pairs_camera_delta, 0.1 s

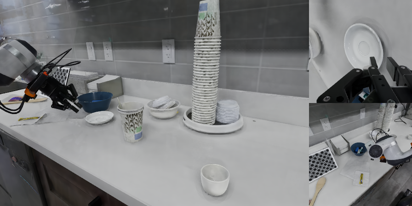R -329 21 858, 72 65 25, -69 68 24, 23. Camera 349, -5 -94 -33

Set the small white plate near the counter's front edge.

position x=-6 y=+7 z=+4 rotation rx=-1.0 ry=-2.6 rz=+0.1 grip=-1
